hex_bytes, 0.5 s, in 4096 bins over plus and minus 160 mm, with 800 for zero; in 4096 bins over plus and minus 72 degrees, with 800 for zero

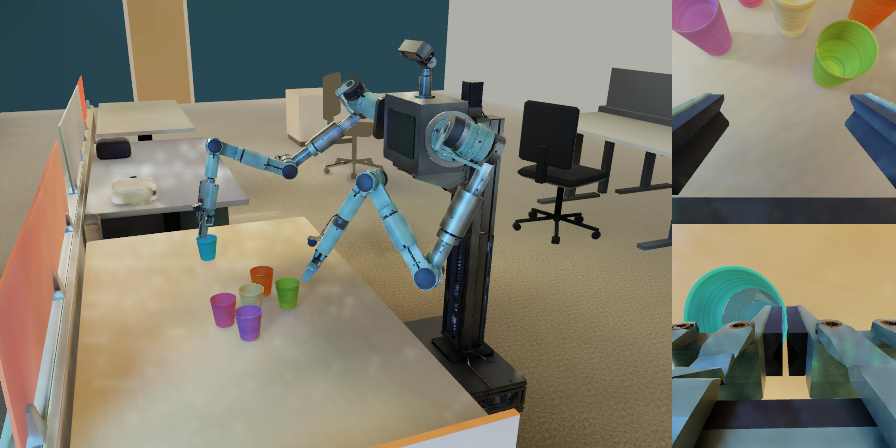R -501 796 2075, -16 96 -24, -60 10 80, 3. L -82 728 1574, -49 86 10, 19 0 98, 75. Base. Head 0 51. Camera 884, 0 34 94, 100 0 0

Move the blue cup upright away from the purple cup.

8247F582C8038157FFA628008008008008008000008008007FB800800
